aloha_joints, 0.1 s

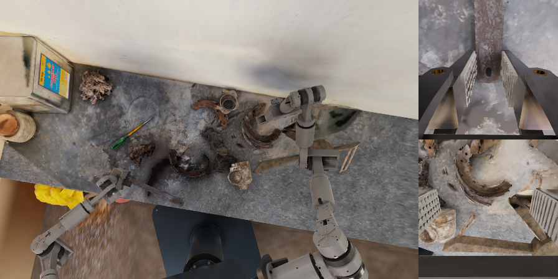R joints -61 80 119 -106 19 140 -3, 454 -411 287, 0 -1 -100, 3 -100 1, 81. L joints 50 82 -34 -78 -45 79 64, 388 274 16, 1 0 -100, -78 63 0, 24. Camera 318 -123 1488, 10 -2 -99, -26 -97 -1
[0.878, 1.425, -0.591, -1.369, -0.777, 1.377, 1.123, 0.29, -1.066, 1.400, 2.072, -1.848, 0.332, 2.437, -0.057, 1.00]

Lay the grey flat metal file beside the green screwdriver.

[0.878, 1.422, -0.593, -1.379, -0.777, 1.384, 1.119, 0.00, -1.066, 1.400, 2.072, -1.848, 0.332, 2.437, -0.057, 1.00]
